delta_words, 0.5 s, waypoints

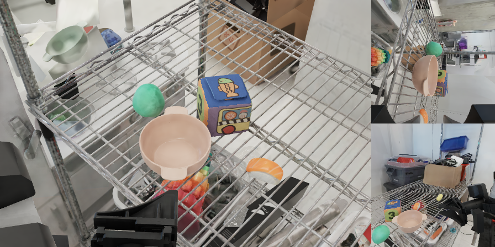R -18 518 307, 0 24 97, 6 -97 24, 36. Camera 605, 0 75 66, 100 0 0

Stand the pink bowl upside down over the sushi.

R right 2 down 30 away 47 tipaway 1 ccw 1 tipright 3 close 1
